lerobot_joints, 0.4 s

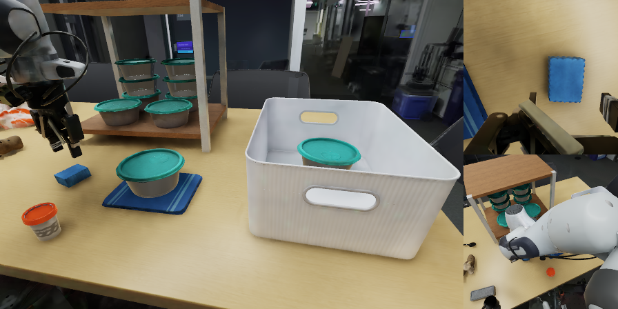R joints 32 1 9 -139 -2 140 34, 365 326 80, 1 0 -100, -17 99 0, 70. Camera 174 -316 338, 71 54 -46, 59 -80 -2
{"j1.pos": 32.2, "j2.pos": 0.8, "j3.pos": 9.4, "j4.pos": -138.8, "j5.pos": -1.8, "j6.pos": 140.5, "j7.pos": 33.5, "grip.pos": 79}

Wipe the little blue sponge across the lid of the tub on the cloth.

{"j1.pos": 32.5, "j2.pos": 5.2, "j3.pos": 9.7, "j4.pos": -139.7, "j5.pos": -2.7, "j6.pos": 145.2, "j7.pos": 35.2, "grip.pos": 80}
